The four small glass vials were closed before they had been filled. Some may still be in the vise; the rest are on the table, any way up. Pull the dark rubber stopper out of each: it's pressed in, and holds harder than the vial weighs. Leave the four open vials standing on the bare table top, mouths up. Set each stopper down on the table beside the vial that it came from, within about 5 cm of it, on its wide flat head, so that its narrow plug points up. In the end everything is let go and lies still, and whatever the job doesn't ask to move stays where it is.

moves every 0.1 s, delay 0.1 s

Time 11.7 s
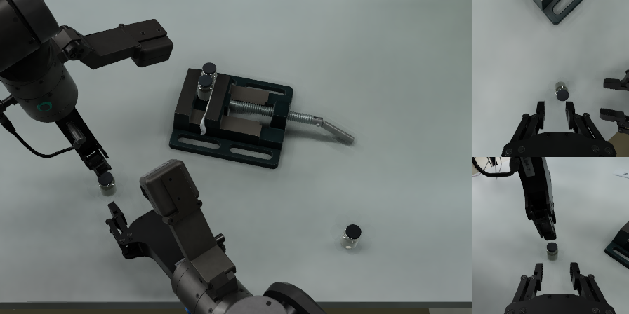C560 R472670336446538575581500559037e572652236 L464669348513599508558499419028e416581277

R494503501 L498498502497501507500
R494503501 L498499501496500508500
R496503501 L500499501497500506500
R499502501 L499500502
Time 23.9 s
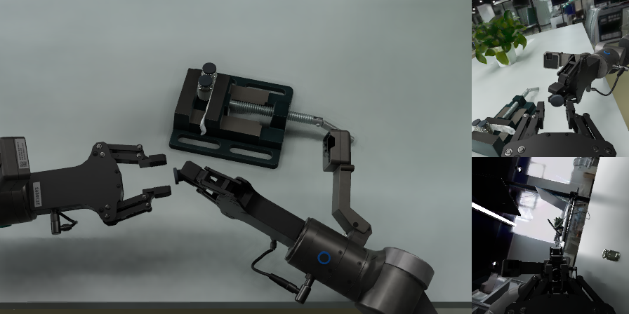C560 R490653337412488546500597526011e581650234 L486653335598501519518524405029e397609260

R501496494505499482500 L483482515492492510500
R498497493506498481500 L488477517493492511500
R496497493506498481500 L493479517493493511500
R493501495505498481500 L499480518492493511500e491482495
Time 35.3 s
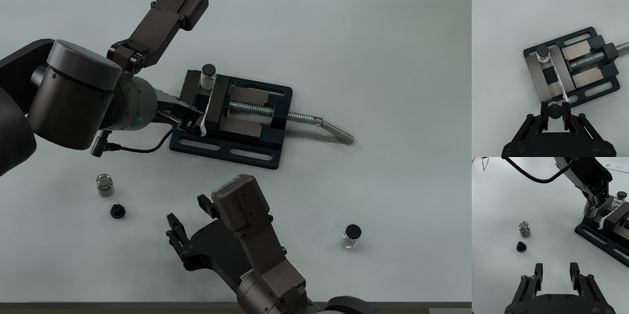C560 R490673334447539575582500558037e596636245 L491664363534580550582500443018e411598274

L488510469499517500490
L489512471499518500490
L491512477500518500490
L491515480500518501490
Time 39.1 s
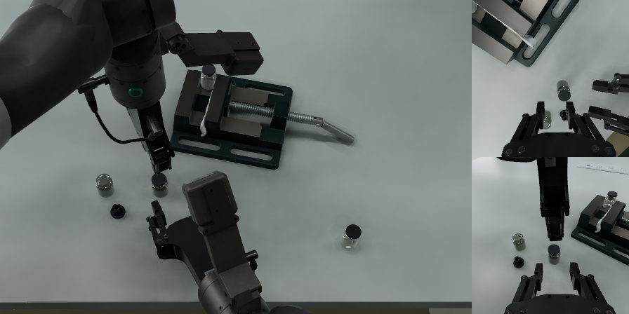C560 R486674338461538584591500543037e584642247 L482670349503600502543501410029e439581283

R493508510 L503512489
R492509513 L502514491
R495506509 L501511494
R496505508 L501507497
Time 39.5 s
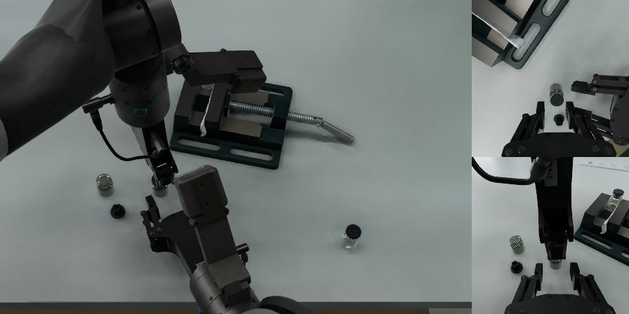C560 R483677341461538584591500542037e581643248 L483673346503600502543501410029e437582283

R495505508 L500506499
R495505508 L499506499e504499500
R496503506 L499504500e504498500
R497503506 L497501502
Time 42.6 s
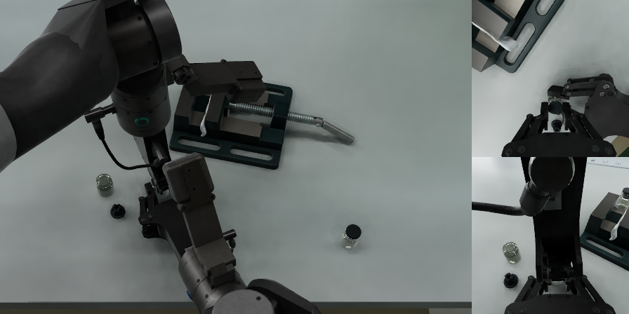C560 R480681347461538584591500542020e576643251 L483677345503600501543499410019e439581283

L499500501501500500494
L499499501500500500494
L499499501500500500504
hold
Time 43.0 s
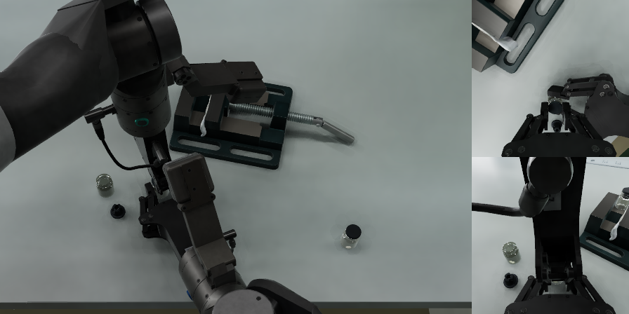C560 R480681347461538584591500542020e576643251 L483677345503600501543499410019e439581283

L499500501500500500514
L499500501500500500511
L500500500500500500508
hold
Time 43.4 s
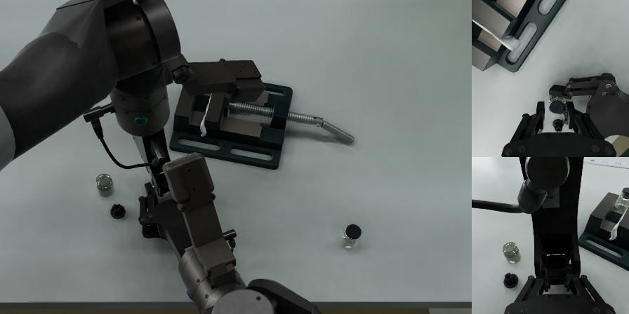C560 R480681347461538584591500542020e576643251 L482677346503600501543500410029e439581283

hold
hold
L500499500
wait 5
L500499500
L500498500
hold
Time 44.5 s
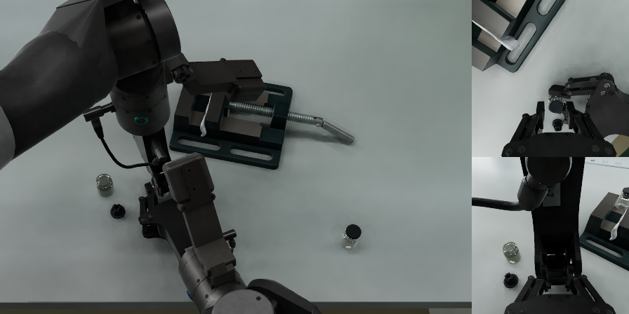C560 R480681347461538584591500542020e576643251 L483676345503600501543500409029e439581283

hold
L500501499500500500484
L500501499500500500484
L500500500500500500489
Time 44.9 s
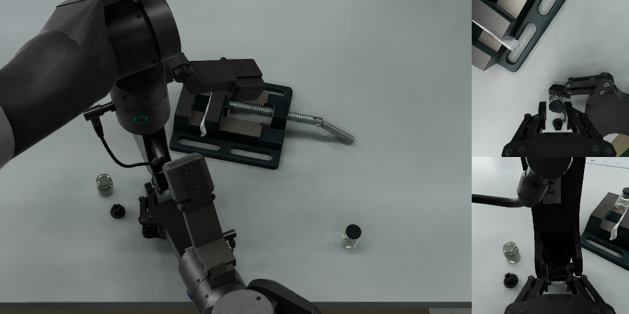C560 R480681347461538584591500542020e576643251 L483676345503600501542499409018e439581283

L499500501500500501495
L499500501500500500495
L499500501501500500495
L499500501500500500505
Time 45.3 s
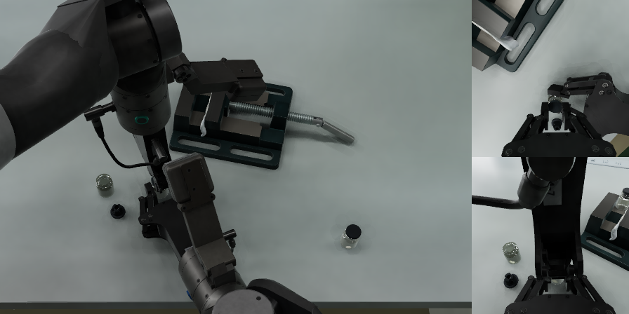C560 R480681347461538584591500542020e576643251 L483676345503600501542500409018e439581283

hold
hold
hold
hold
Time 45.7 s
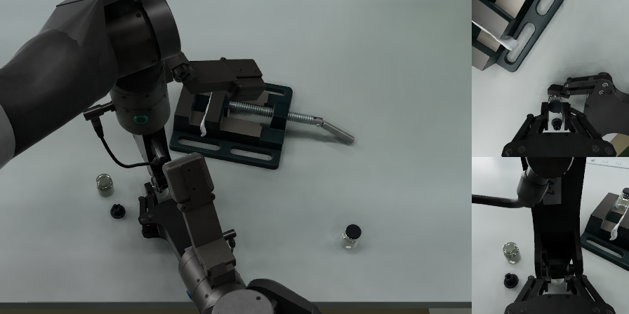C560 R480681347461538584591500542020e576643251 L483676345503600500542499409018e439581283

L500499500
L500498500
L500494500
R500501500 L500491501
L500484501
L499480500
R500501499500500500518 L499476499502500497500
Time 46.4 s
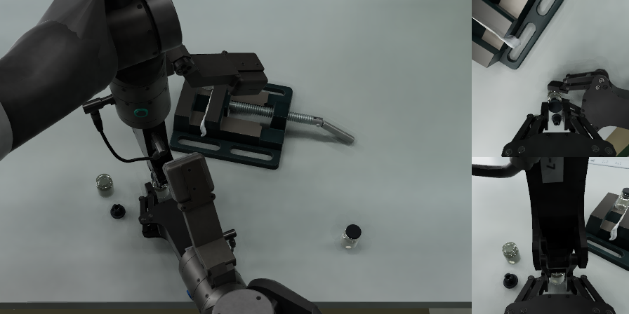C560 R480681347461538584591500542020e576643251 L482671346502600501542500409018e437578282

R500501500500500500518 L501476496502501494500
R501498498500500500515 L502478493503503489500
R502494496 L503480492505504485500e457487489
R505487492499499503500 L501485490506504484500e453493486
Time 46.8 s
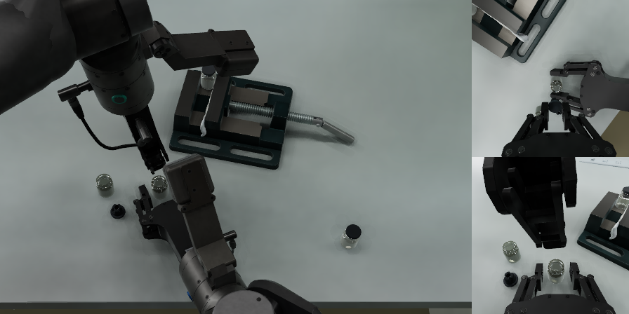C560 R481680346461538584591500542036e578643251 L482663345516598508540501408018e426573279

R507481489498498506500 L500489490506505485500
R512476487496497511500 L502494489505505484500
R515473486494495516500 L503495489505505483500
R517475490493496517500 L503497488504505483500
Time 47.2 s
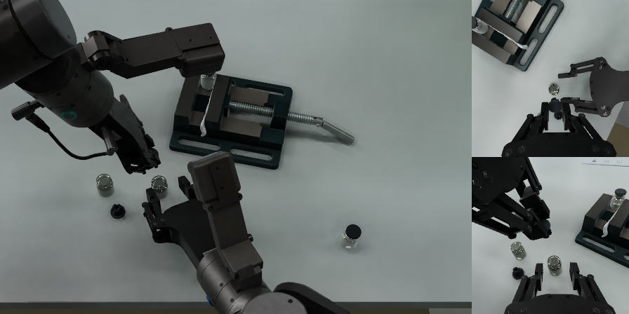C560 R485673341452538579587516546036e586641247 L482659343537591517534504406018e409574273

R516478493493496517500 L503497489505505484500
R513481494494495517500 L503498490505505484500
R514484497494496517500 L504498489505505484500
R513485498493496517500 L504498490505504484500
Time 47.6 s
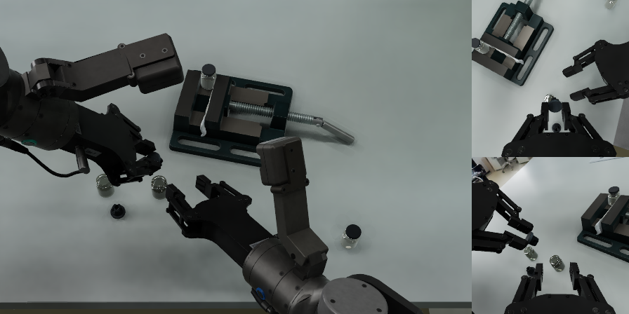C560 R490666339440533572579538548036e595639242 L483657341555581522529506404018e399578267

R512485499493496516500 L505498490505504484500
R511486501494496516500e507500489 L505499490505505485500
R511488501493496516500e504502490 L506499490505505485500e487523488
R511490502492497516500 L506499491505505484500e490524490
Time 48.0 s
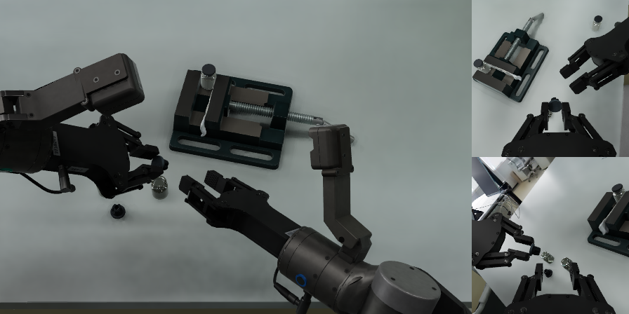C560 R494660338426524563561563547036e599638239 L485655339574562525524511403018e392586261

R510489503493497516500 L506499492505504483500
R507491503493496516500 L504501493505504485500
R507493503493496516500 L504501494505505485500
R504496503496498510500 L502501496502503491500
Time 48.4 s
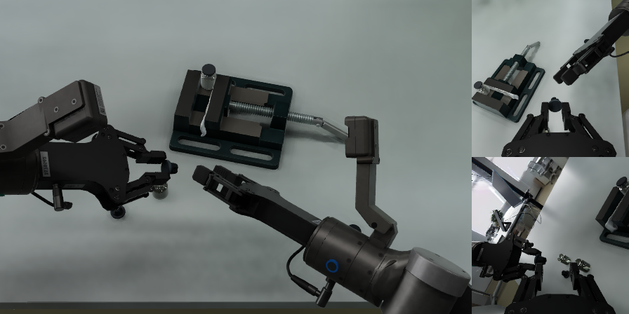C560 R497655338419512557542581542036e599638237 L487654337588541525520516403018e390593258

R502497502496498510500 L503502496502503491500
R500493501494496515500 L506497495505504486500
R501494502493496516500 L505501495505505485500
R500495502493497516500 L504502495505505485500
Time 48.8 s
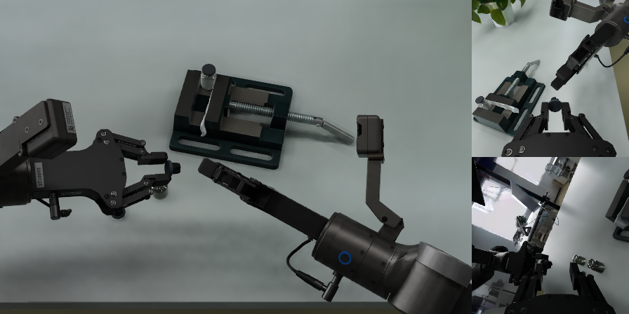C560 R497653338415503553527589538036e598640238 L488653337593527524519519404018e392599259

R499496502493496517500 L504501497505505485500
R499497501493496517500 L503502496505505485500
R499498502494497513500 L503502498505504487500e516529502
R499497502495497511500 L502503498504503489500e516526501
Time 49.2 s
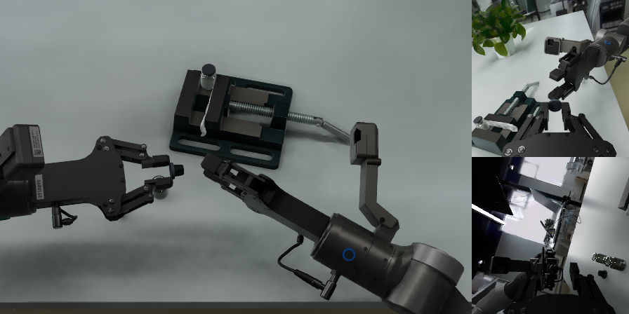C560 R496652338413488548501596528036e593642239 L489653335598503518516525405018e397609261

R500498502497499506500 L502501499501501493500
R501499502 L502501499
R500498501 L501498499
R500498500 L501498499
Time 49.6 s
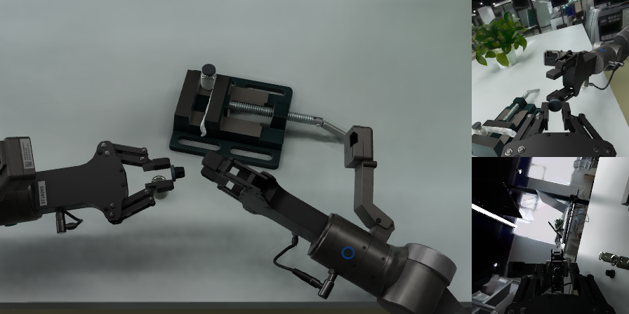C560 R496652339413485547497597525036e591643239 L489653336598498517517526405018e400614261

R500498500 L501499498
L501499498
L501499499
hold
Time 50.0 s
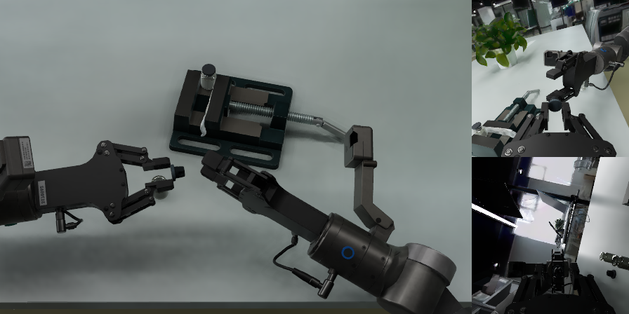C560 R496651339413484547496597525036e591643239 L489653335598497517517525405018e400614261

hold
hold
R494501500
R489502499
R484503497
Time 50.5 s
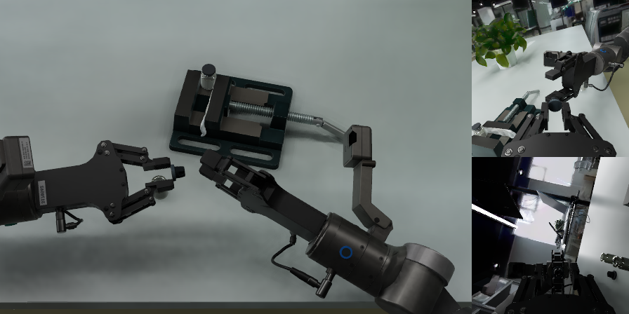C560 R494651339414484548496597525036e590643240 L489653335599497517517525405018e400614261

R483504497
R487503497
R492502498
R496502499500499500471
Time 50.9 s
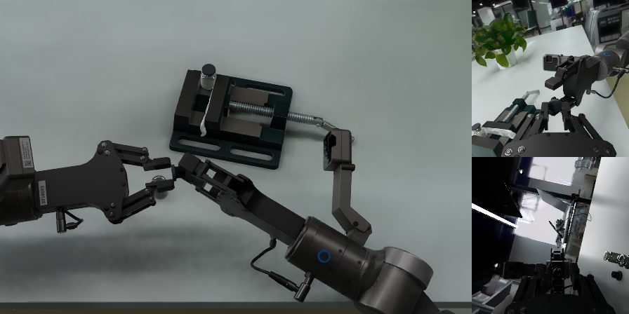C560 R490652338414484548496597525036e588644240 L489653335599497517517525405018e400614261

R497501499500499500471
R499501500501500500481
hold
L500500500500500500514
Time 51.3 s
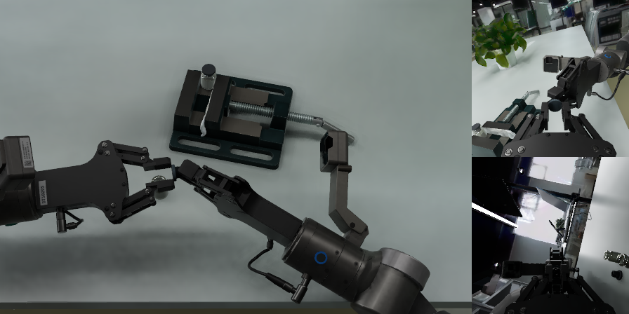C560 R489652338413484547496597526011e587645240 L489653335599497517517525405018e400614261

L500501499500500500512
R500500500 L497501499501500500508
R501499500 L495500499
R503501501501499496500 L489501503499498502500
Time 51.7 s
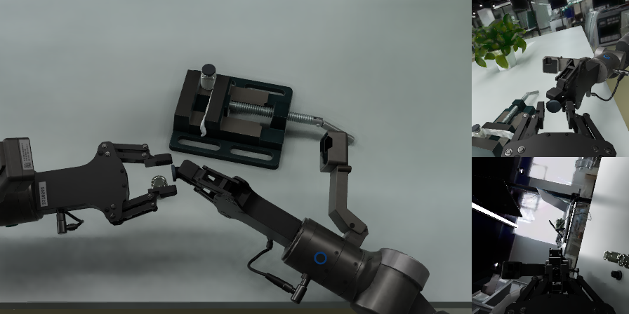C560 R489652338413484547496597526011e588644240 L489653335599497516517526405029e400613261

R504503501502499493500 L484502507497496503500
R502507502503499487500 L486503517496494504500
R499512501504498482500 L489503525495492505500e497499498
R498511501505498481500 L494503530494490505500e499499500
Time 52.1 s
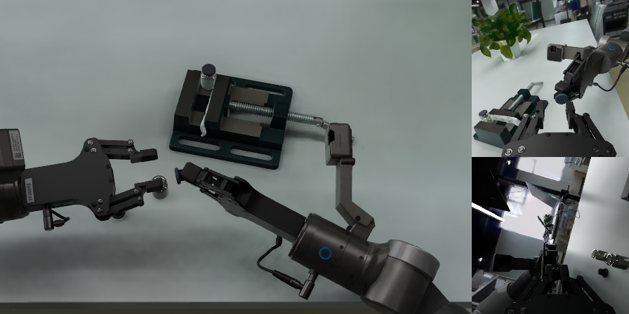C560 R490656338411497545512595530011e590642242 L484655340597504523522521405029e398612260

R496511500505498481500 L496502531494490504500
R495511500505498481500 L501504528494491505500
R495511500506498481500 L504503530495491506500
R495511500506498481500 L505503529495492506500
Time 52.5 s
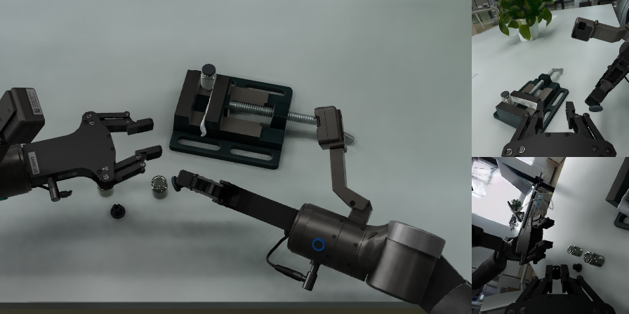C560 R488662339412519544537585537011e593638245 L484657352592513536535513407029e400611262

R494512500505497481500 L505503529494491505500
R494511500505497481500 L504503529494491505500
R495510500505498481500e495497509 L504502528494491506500
R494509499505498481500e493498509 L504501527495491506500
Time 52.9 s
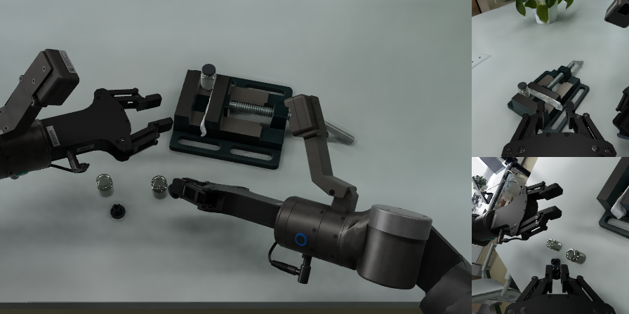C560 R487668339418537544555571544011e593636249 L485660362587523545544508411029e402609265

R494507500505498481500 L503501525495491505500e508498506
R495506501505498481500 L503502522494491505500e508499505
R494506500505497481500 L502500521494491505500
R495506499505497481500 L503500518494491505500
